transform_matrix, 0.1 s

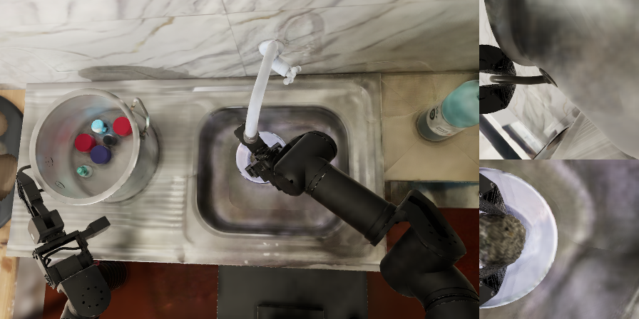R 446 86 16, 26 21 -94, 64 -77 0, 65. L 356 645 284, 84 55 4, -39 64 -67, 9. Camera 297 6 1008, 14 15 -98, 2 -99 -14
right matrix: 0.725 0.637 0.262 0.446 0.600 -0.771 0.213 0.086 0.337 0.003 -0.941 0.016; gripper: 0.065
left matrix: 0.389 -0.387 0.836 0.356 -0.541 0.638 0.548 0.645 -0.746 -0.665 0.039 0.284; gripper: 0.009

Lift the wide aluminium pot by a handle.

right matrix: 0.719 0.642 0.266 0.445 0.603 -0.767 0.221 0.087 0.346 0.001 -0.938 0.062; gripper: 0.024
left matrix: 0.394 -0.392 0.831 0.344 -0.543 0.630 0.555 0.635 -0.742 -0.670 0.036 0.283; gripper: 0.000
